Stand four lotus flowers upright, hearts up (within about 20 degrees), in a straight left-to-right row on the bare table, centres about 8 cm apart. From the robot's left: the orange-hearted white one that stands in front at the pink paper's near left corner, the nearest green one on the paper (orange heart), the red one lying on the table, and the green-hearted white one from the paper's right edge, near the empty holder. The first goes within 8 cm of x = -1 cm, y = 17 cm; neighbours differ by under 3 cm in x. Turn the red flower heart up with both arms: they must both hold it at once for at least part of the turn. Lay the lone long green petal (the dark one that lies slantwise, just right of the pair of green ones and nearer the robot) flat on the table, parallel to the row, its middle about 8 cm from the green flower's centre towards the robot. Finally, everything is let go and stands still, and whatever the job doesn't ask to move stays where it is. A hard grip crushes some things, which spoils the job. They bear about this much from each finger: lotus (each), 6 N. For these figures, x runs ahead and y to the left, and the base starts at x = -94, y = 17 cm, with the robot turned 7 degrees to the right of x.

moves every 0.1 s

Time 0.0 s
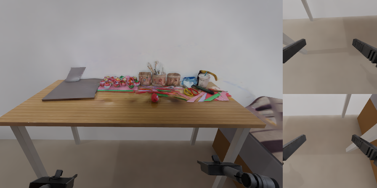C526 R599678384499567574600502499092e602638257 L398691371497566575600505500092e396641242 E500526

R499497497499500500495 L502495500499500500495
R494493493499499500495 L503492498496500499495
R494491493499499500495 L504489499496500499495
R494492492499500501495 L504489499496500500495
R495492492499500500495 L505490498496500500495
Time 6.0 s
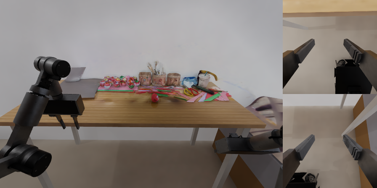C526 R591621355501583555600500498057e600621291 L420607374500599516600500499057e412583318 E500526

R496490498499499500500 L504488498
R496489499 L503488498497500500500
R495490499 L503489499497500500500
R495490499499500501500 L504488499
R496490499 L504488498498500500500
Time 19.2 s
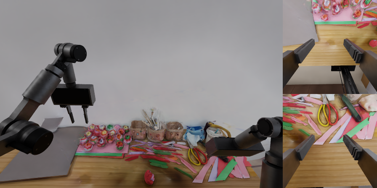C527 R584630354500590543600500499057e593620292 L431599375500600501600500499057e417563320 E500526

B519497500
B519497500
B519497500
B518497500
B518498500
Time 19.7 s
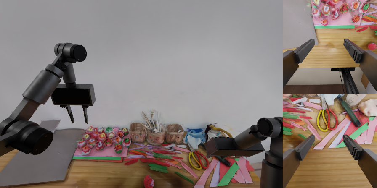C526 R589632350501590543600500499057e598623288 L436602371500600501600500499057e422565317 E500526

B518498500
B518498501
B519497501
B519497500
B519497500
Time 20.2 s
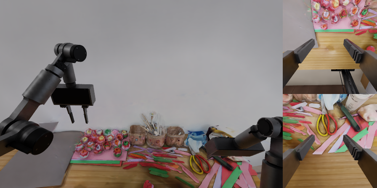C526 R585628348501590543600500498057e594619286 L432598370500600501600500498057e418562316 E500526

B519497500
B518497500
B518497500
B518498500
B518498500
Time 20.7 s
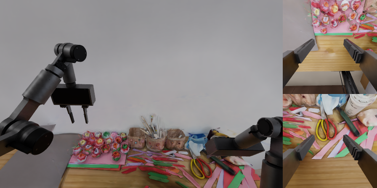C527 R585629353500590543600500499057e595620291 L432599373500600501600500499057e418563319 E500526

B519498500
B519497500
B519497500
B519497500
B518497500
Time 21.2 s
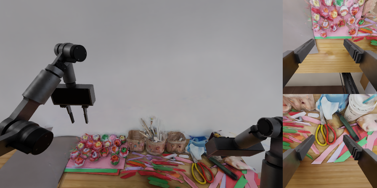C527 R588629355501590543600500499057e597620293 L435599376500600501600500499057e421562322 E500526

B518497500
B513498500
B508499500
hold
hold
